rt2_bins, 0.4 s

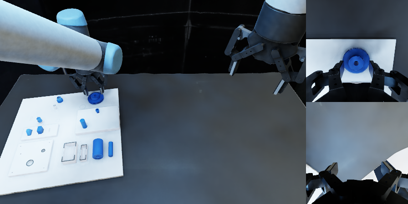R 337 -255 314, 0 1 -100, -67 -74 -1, 85. L 603 178 52, 0 0 -100, 11 -99 0, 48. Camera 22 -30 597, 68 -2 -73, -5 -100 -1

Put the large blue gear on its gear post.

0 128 128 128 128 128 128 0 128 128 124 128 128 128 113
